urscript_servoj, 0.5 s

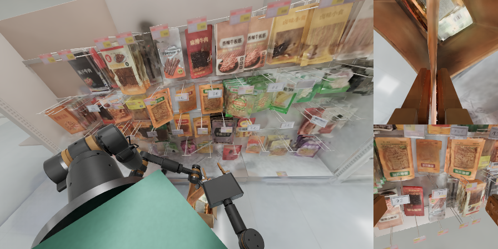R joints 111 -126 43 59 76 -9 -92, 378 271 800, 45 89 5, -89 45 -1, 72. L joints -104 -65 148 -78 -12 56 131, 406 391 395, 10 0 -99, 9 100 1, 4. Base. Head 49 43. Camera 126 40 1356, 45 64 -62, 73 -66 -16
servoj([1.9309, -2.1964, 0.7579, 1.0295, 1.3292, -0.1605, -1.6141]) # right
rq_move(1) # right
servoj([-1.8150, -1.1428, 2.5855, -1.3657, -0.2083, 0.9735, 2.2859]) # left
rq_move(243) # left
set_base([0.000, 0.000, 0.0000])
set_head([0.8513, 0.7518])

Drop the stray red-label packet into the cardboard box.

servoj([-1.7875, -1.2153, 2.5211, -1.2519, -0.1427, 0.8985, 2.3311]) # left
rq_move(248) # left
set_base([0.000, 0.000, 0.0003])
set_head([0.8494, 0.7517])
